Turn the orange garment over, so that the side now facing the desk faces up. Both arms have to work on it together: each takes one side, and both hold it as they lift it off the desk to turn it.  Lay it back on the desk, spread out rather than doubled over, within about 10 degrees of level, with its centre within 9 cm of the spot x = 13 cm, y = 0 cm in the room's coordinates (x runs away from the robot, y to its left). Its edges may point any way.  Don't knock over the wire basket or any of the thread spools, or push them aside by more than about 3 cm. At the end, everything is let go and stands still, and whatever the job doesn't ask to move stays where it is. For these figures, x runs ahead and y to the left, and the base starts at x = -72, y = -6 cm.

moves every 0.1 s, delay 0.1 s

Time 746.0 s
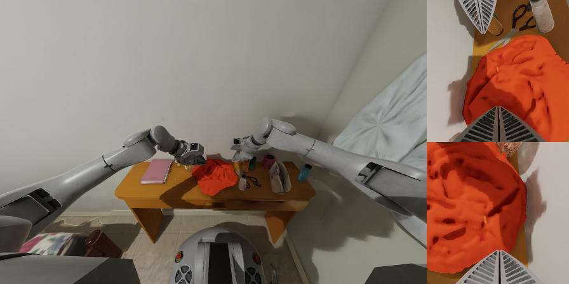C532 R528627395472586542506458590000e601569295 L487621385548576544498550414000e389558286 E500533

R492501502501500500500 L506511493
R491504501 L507512493
R489507500 L507513492
R491507501 L507512493
R492506500 L506511494500499500500
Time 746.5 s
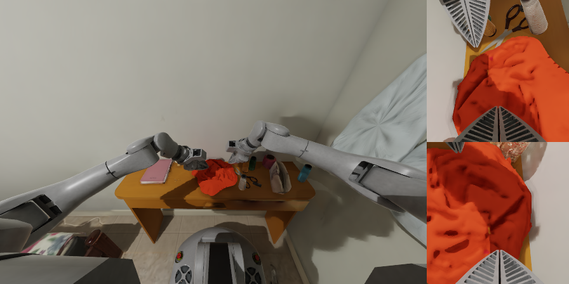C532 R523629395471586542505457590000e599570296 L490626381548576543498550414000e390560285 E500533

R494505500 L505508495
R495506500 L505508495
R496507500 L504509496
R496508499 L504509496
R497508499 L503508497
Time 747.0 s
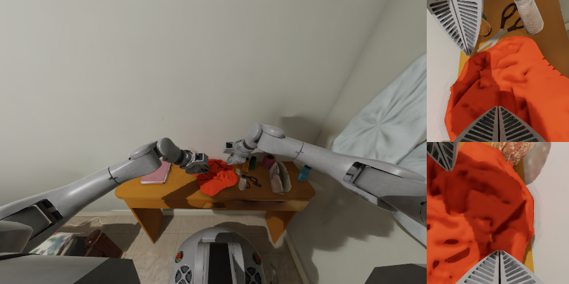C532 R520631395471586542505457590000e597571297 L492630379547576544499550414000e390563284 E500533

R497507500 L503507497
R498506500 L503507497
R498505500 L503506498
R498506500 L503506498
R498506500 L502505498
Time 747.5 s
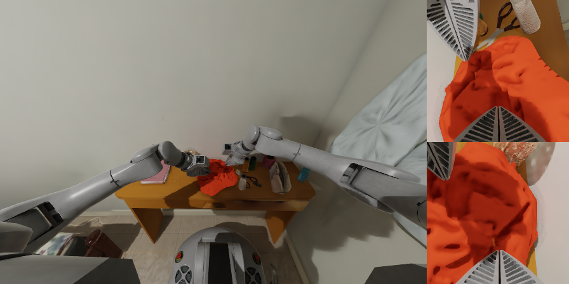C532 R518633395471586542505457590000e596572297 L493632378547576544499550413000e391564283 E500533

R498505500 L502506498
R499505500 L502506498
R499506500 L503506498
R499506500 L503506498
R498506499 L503505498
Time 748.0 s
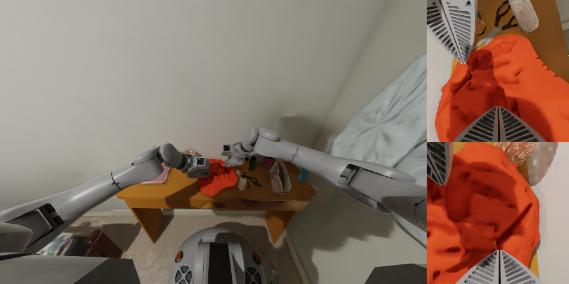C532 R517635395471586542505457590000e594573297 L493635378547577544499550413000e391565283 E500533

R498506500 L503506498
R498506500 L503506498
R499505500 L502505498
R500503500 L502502499
R501502500 L502501499
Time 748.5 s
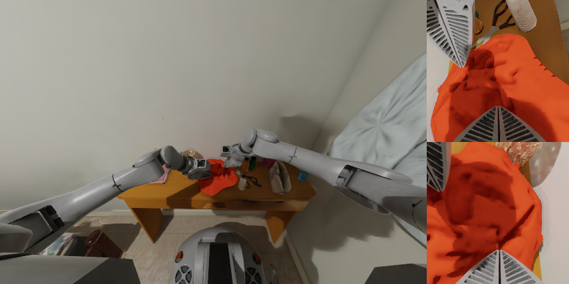C532 R516636395471586542505457590000e594573297 L494637377547577544499550413000e392566283 E500533

R501502500
R501502500
R500502500
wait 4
R501505499500499500500 L500505500
R501510499 L500510499
R500512498 L499512498
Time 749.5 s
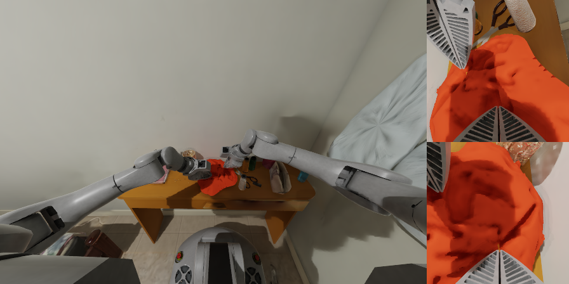C532 R516638395472586543505457590000e594574296 L494638377547576544499550414000e392566282 E500533

R500512498 L499512498
R498509493 L496508496
R497506488501498501500 L494505494501499501500
R497505484502498502500 L491505491
R498505483502498502500 L491505491
